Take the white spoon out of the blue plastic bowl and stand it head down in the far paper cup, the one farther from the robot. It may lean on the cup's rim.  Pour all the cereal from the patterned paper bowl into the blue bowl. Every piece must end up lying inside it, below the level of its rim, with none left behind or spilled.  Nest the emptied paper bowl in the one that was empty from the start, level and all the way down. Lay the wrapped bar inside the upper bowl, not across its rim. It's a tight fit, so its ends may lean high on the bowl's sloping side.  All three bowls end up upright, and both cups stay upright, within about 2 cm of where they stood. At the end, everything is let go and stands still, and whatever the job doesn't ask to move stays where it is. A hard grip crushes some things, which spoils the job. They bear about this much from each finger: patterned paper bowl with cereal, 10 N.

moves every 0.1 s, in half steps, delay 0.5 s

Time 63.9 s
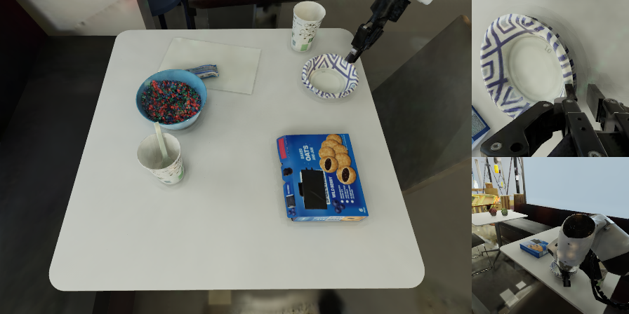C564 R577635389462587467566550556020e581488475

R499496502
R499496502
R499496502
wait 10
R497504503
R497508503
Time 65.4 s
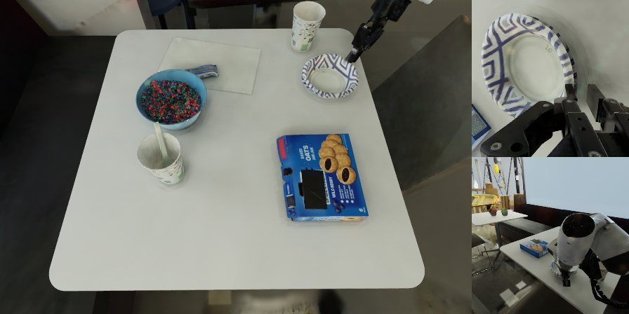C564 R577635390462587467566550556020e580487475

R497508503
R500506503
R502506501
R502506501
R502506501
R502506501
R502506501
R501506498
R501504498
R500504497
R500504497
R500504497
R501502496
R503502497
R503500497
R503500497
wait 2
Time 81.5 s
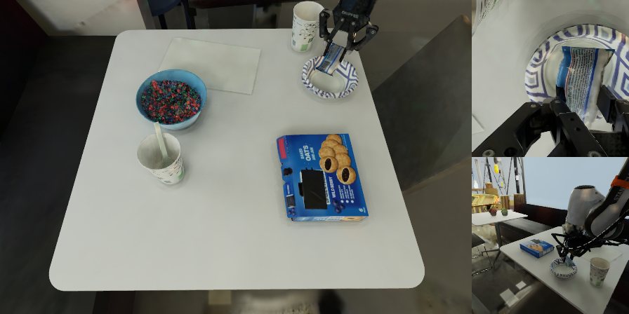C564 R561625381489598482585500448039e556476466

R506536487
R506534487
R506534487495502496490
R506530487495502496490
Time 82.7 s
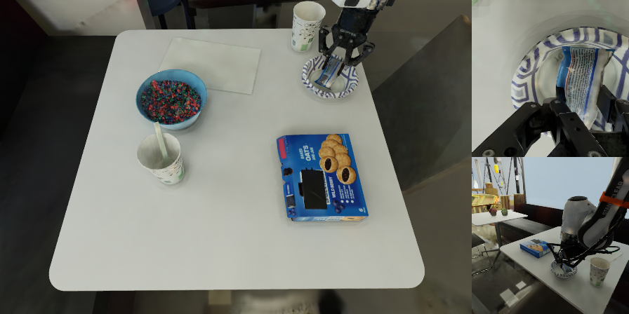C564 R562634379487598483586502448039e560483460

R501500498500498500515
R501498498500498500507
hold
hold
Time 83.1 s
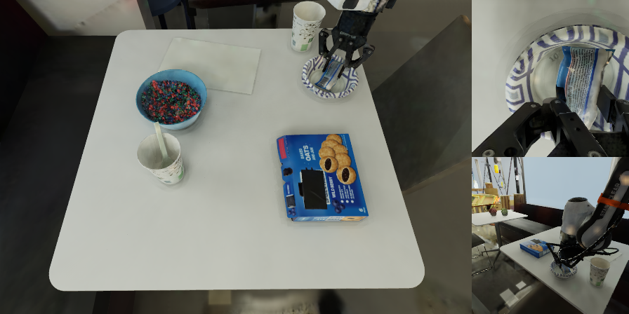C564 R563636378489598482585500447039e559484459

hold
hold
hold
hold
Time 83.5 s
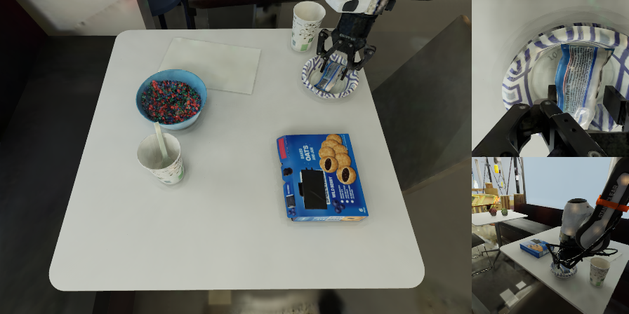C564 R563636377489598482585499447054e560485458

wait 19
R503470505
R507442511
R506412521500500500534
R510392532502500501534
R509372549502500501531
R506360562503502500522
R504352573503504500513
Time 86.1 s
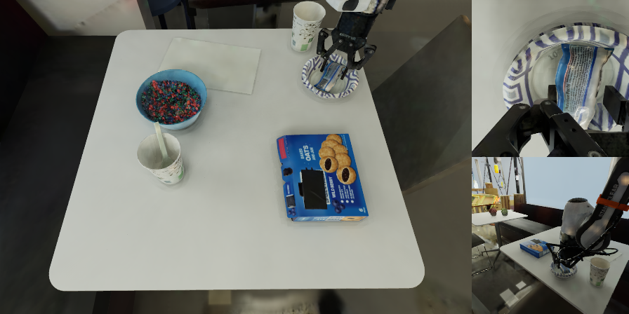C564 R563635377490598482585499447054e559483459

R503348578
R502390561
R501434543501504496500
R498472524
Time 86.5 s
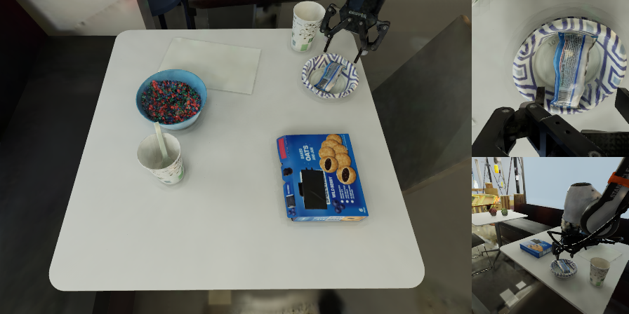C564 R564618380489597480586500449084e554473471

R497494510
R499502502499504504500
R501502496499504504500
R501500493
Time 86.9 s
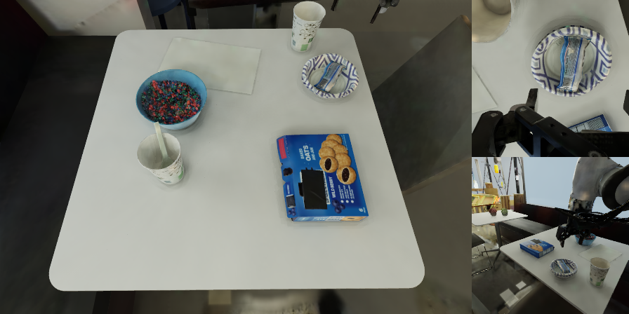C564 R564601387489598481586500449088e542464483

R499500492
R496500489
R496500489
R498500490
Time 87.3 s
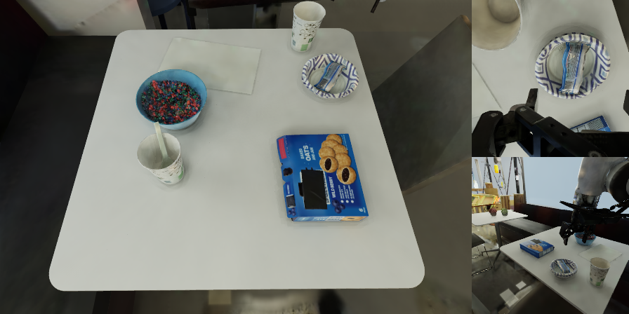C564 R564599391491598482586498448088e537462486

R499500492
R501500496
hold
hold
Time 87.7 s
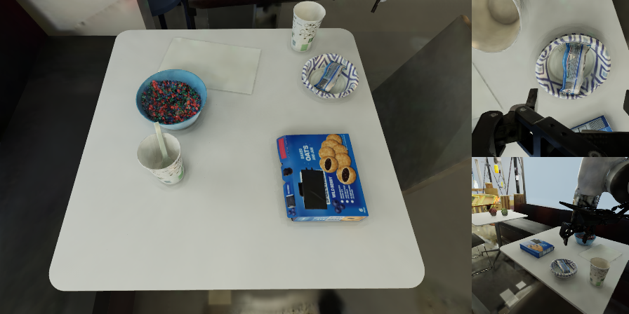C564 R564599391490598482585499447088e537462487

hold
hold
hold
R506530505500496500460
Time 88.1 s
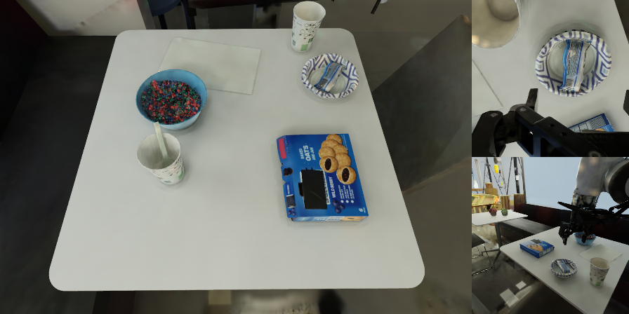C564 R564599389490598482585499447088e538462486

R511558509500490500460
R514576511500486500460
R517594514498482499460
R513604513498482499460
R510596510497482497460
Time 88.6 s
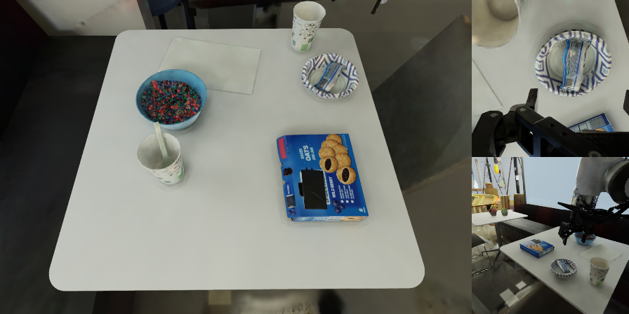C564 R564599389489598482585500447086e539462486

R504592508497484497465
R503582505498484496475
R502572504498486496484
R500556500498488496494
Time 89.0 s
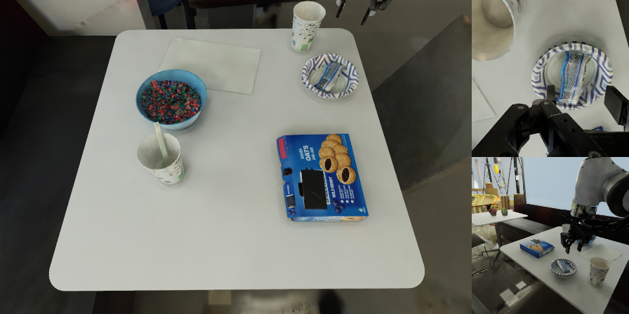C564 R567608392489598482588501452051e546465482

R498544496495492496500
R499534492495494496500
R499528492495496496500
R499520489495496496500
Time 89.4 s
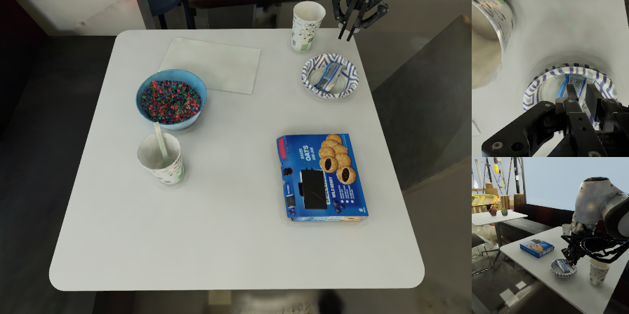C564 R569621394490598482591501459014e554470475

R499518489495498496500
R497516487
R496518489
R496520489
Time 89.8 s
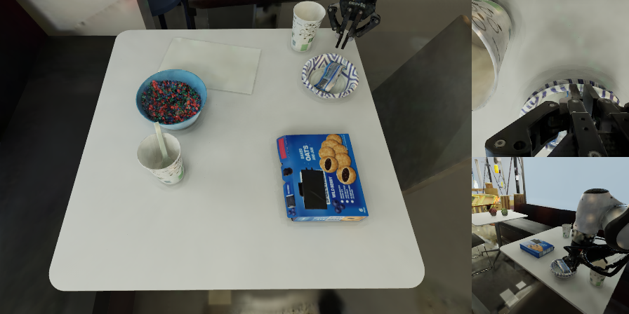C564 R569628395491598482592501462011e557474470

R496518489
R496512489
R498506490
R498502490
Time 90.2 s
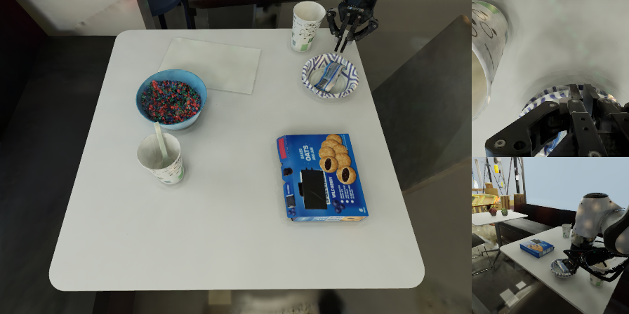C564 R569631395491598482592501462011e559476468

R498500490497496497500
R496500492
R497500495
hold
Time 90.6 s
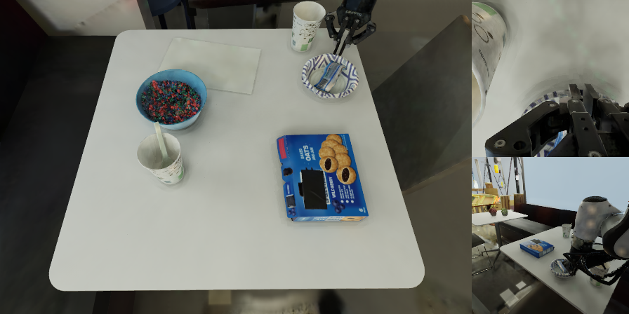C564 R569634395491598482592501462011e560478467

hold
hold
hold
hold
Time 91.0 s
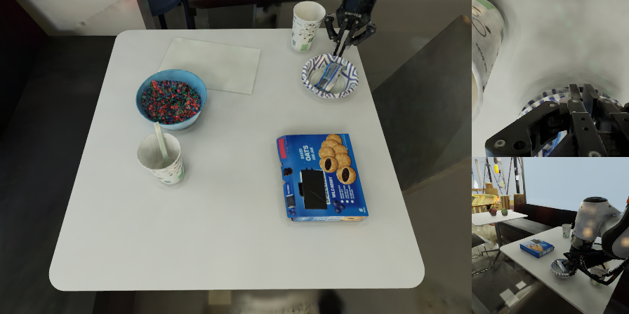C564 R569634394492598480593500463011e560478466

hold
R499502502
R499504502
R499504502
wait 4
R500468500
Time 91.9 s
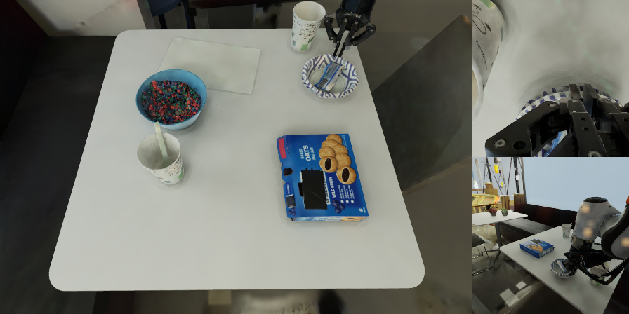C564 R569634394492598480593500463011e560478466

R500434500
R501398498500502500540
R502372504501500498540
R504354511504500498540
R500348518505502497540
R497348523507504498540
R494350526505504497540
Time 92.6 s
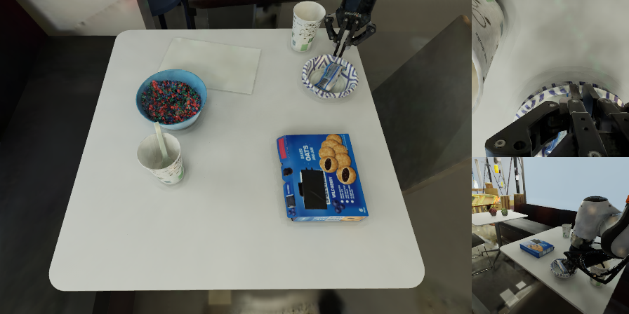C564 R568632392492597479593500463013e559477467

R493392528505504497537
R494432526505504497528
R493470528506504499519
R493494528506502502510
